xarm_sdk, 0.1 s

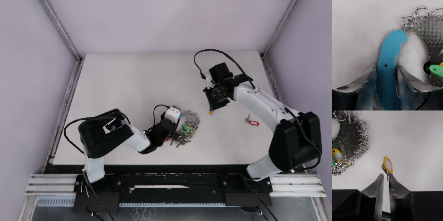R 309 -188 129, 35 14 -93, 38 -93 0, 3. L 293 -5 20, 82 -39 -41, -46 -88 -8, 28. Camera -115 -1 853, 49 3 -87, 0 -100 -3
right.set_servo_cartesian([308.8, -187.7, 129.1, 180.0, -22.3, 22.1])
right.set_gripper_position(34)
left.set_servo_cartesian([293.3, -5.5, 20.1, -168.4, -65.0, -38.1])
left.set_gripper_position(281)

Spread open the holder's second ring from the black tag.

right.set_servo_cartesian([305.1, -182.4, 129.2, 179.9, -18.6, 22.5])
right.set_gripper_position(0)
left.set_servo_cartesian([295.2, -29.7, 19.2, -176.7, -66.4, -25.6])
left.set_gripper_position(127)
